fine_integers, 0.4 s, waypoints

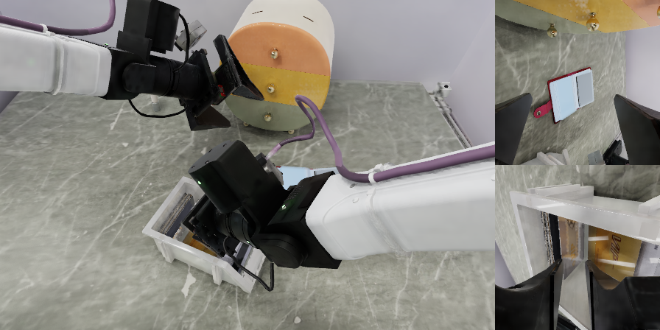R 244 56 58, 56 45 -70, -29 -68 -67, 27. L 444 -10 143, 50 -71 -49, -14 -62 77, 91. Camera -14 -20 501, 66 -1 -75, 1 -100 3
24425,5620,5804,-23413,6464,-5988,2715,44388,-964,14343,21491,1329,6573,9128

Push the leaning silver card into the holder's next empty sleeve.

24472,5617,6426,-23376,6473,-5983,2738,44386,-919,14350,21545,1314,6503,9156
